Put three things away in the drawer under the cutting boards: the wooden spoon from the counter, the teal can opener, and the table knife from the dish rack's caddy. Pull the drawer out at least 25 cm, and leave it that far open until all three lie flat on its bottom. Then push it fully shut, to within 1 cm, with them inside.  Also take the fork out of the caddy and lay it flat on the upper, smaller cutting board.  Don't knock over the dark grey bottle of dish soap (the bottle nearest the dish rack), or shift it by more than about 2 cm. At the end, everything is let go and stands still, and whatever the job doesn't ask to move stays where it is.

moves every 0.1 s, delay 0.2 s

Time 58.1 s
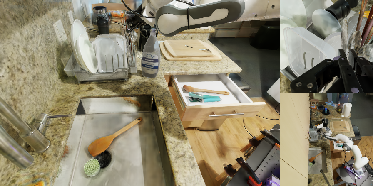C543 R486561438445568548573512567013e614520335

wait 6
R498507500
R496513501
R495520502
R493524505500500502500
R491524506e498526512
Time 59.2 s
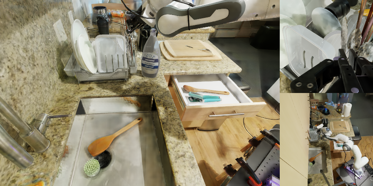C543 R486563438446569547573512567013e614520335

R490524507e497529513
R490519509500500503500
R491515513500500504500
R491511514501500503500
R490510513501500503500
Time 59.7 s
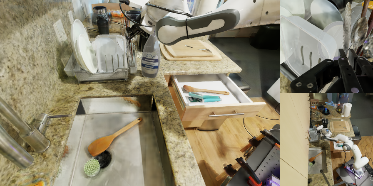C543 R485571437446570546573512567013e614523337

R490509512
R490508512
R491507511e493531506
R491506510e493530506
R494506510
